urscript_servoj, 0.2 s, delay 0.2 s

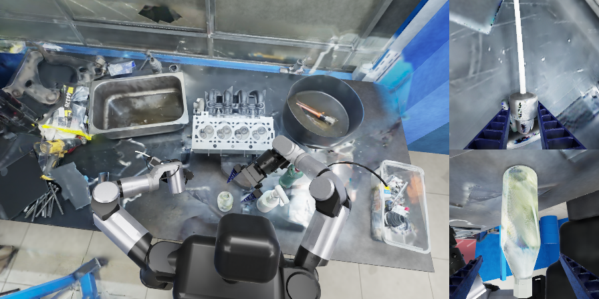R joints 69 -173 -61 -72 -4 -79 150, 299 -4 161, -54 62 -57, -75 -66 0, 103. L joints -76 78 -84 -119 51 77 -49, 415 340 23, 40 37 -84, 87 -44 23, 35. Camera 62 36 1165, 39 3 -92, 10 -99 1
servoj([1.2024, -3.0133, -1.0703, -1.2597, -0.0659, -1.3738, 2.6203]) # right
rq_move(2) # right
servoj([-1.3205, 1.3621, -1.4596, -2.0726, 0.8853, 1.3371, -0.8597]) # left
rq_move(169) # left

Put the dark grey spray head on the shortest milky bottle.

rq_move(0) # right
servoj([-1.3689, 1.4070, -1.4265, -2.1088, 0.9483, 1.3693, -0.8268]) # left
rq_move(255) # left
